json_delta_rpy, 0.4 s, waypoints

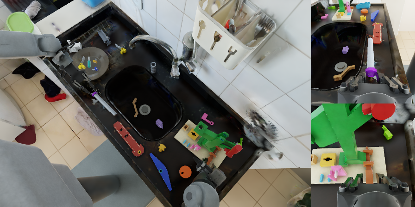R 492 -291 223, 52 6 -86, 10 -100 -1, 33. L 317 333 204, 6 -81 -58, -100 -6 -1, 27. Camera 293 -157 1080, 23 25 -94, 73 -68 0

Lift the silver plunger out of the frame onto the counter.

{"right": {"position": {"x": 0.0, "y": -0.1, "z": -0.1}, "grip": 0.38}, "left": {"position": {"x": -1.5, "y": 0.3, "z": -12.4}, "rotation": {"roll": -0.1, "pitch": 0.1, "yaw": 0.0}, "grip": 0.00}}
